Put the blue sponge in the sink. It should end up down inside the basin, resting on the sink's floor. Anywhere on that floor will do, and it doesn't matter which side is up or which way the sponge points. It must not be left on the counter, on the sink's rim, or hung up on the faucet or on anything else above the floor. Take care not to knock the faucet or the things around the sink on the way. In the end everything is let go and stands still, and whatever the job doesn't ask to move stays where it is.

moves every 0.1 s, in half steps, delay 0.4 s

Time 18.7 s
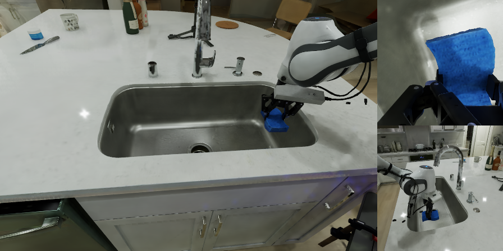C543 R585625388500600498402501520054e633502296

R466584540
R467590537
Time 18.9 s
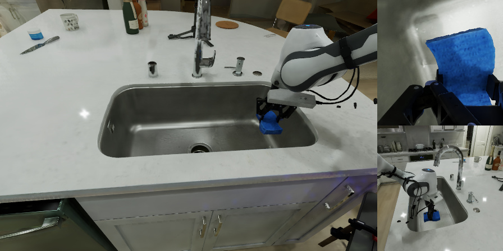C543 R582631390500600497402501520054e630506300

R469596535
R469604535506502501490
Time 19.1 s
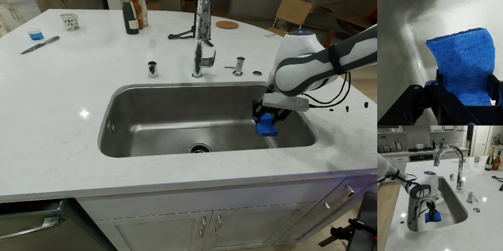C543 R581635391500600497402501520054e629509303

R474588530
R478594526
